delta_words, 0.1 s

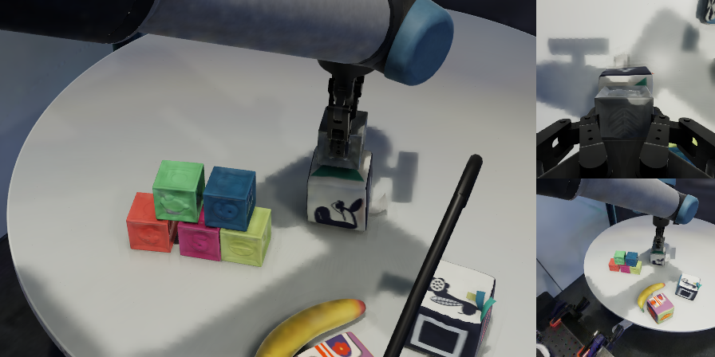R 95 619 805, 0 100 0, -22 0 -97, 45. Camera 750, 0 65 76, 100 0 0

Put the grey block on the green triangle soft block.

R down 15 near 1 tipaway 0 close 40
